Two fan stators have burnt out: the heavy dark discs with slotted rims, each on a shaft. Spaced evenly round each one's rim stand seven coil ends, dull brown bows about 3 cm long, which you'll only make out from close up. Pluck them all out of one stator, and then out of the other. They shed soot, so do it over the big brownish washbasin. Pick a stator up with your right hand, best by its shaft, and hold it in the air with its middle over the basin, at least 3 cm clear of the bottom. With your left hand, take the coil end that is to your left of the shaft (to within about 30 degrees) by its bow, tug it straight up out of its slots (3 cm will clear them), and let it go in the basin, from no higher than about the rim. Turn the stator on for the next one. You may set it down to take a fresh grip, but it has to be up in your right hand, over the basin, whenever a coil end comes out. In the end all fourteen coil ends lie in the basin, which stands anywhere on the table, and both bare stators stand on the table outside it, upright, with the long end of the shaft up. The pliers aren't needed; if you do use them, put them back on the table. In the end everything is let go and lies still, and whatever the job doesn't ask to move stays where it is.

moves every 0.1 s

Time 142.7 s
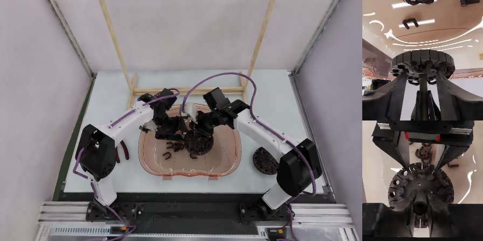C558 R506701359432573506511502599015 L497710361536593494520499598043

L499515499499499503500
L499513499499499503500
L498513499498499503500
L497513498498498503500
L497513498498499503500
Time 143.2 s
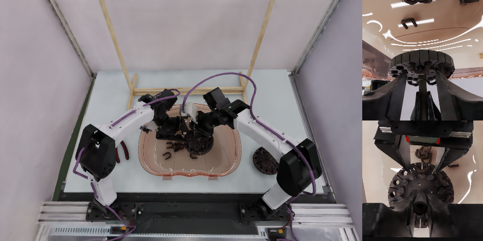C558 R506701359432573506511502599015 L497710361536593495520498598043

L497513497498499503500
L497511498498499503500
L498508499498499503500
L499506500
L499505500
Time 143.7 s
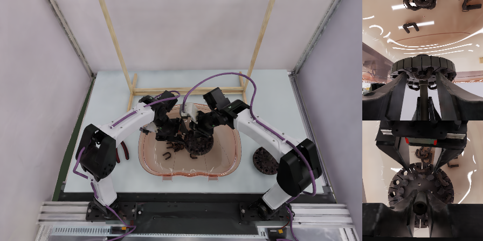C558 R506701359432573506511502599015 L497712361534594494519499598043

L500504500
L500502500
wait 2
L501498501
L501498501
L501498501
L501498501
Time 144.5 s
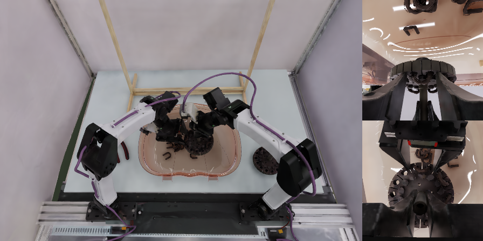C558 R506701359432573506511502599015 L496714361534594493519500598043

L501498501
hold
hold
hold
hold
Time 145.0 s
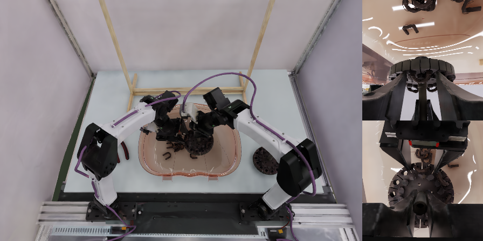C558 R506701359432573506511502599015 L497713361534594494519500598043

L500500499500500500460
L500500499500500500460
L500500499500500500470
L500500500500500500471
L500500500500500500471
R497503500 L499492500
R493506501 L498483500
R490509502 L497475500
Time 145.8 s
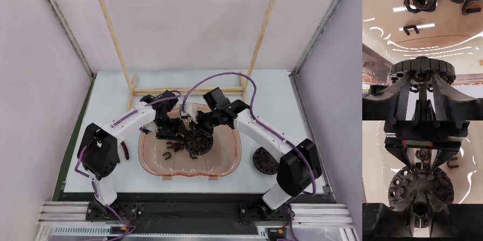C558 R505700359431572506511502599015 L496713361532595494518501598030

R488512502 L498469501
R490513502 L500466500500501496490
R493515502 L504463500500501493490
R497516503500500496490 L509464500500501490490
R499518503500500495490 L512464500501502487490
